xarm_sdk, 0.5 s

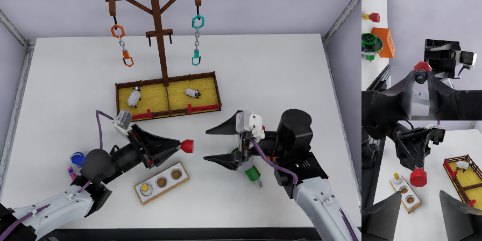R 268 -94 236, 11 99 -9, 99 -11 0, 63. L 279 -5 209, 55 -83 -1, 10 5 99, 20. Camera 68 -35 899, 37 2 -93, 0 -100 -2
right.set_servo_cartesian([268.4, -94.4, 235.9, 178.6, -85.0, 85.2])
right.set_gripper_position(617)
left.set_servo_cartesian([278.8, -4.6, 209.1, 90.6, 6.5, 33.8])
left.set_gripper_position(200)

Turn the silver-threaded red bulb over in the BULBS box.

right.set_servo_cartesian([267.4, -93.4, 234.1, 190.3, -84.7, 73.5])
right.set_gripper_position(626)
left.set_servo_cartesian([279.7, -5.3, 217.1, 89.0, 5.7, 33.6])
left.set_gripper_position(0)
